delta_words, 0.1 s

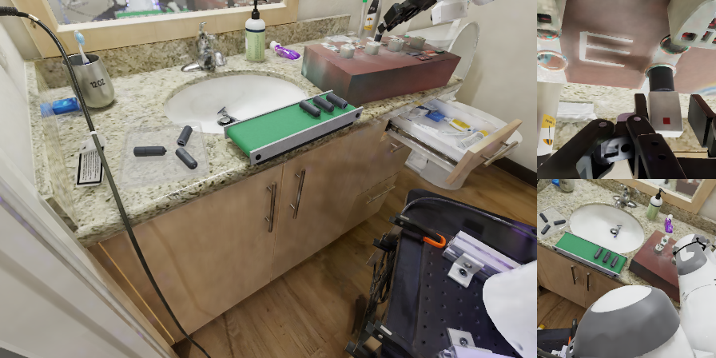R 379 218 914, -36 77 53, -83 -1 -56, 36. Camera 354, 3 70 71, 100 -4 0

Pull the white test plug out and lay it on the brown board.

R up 1 away 3 tipaway 0 close 1
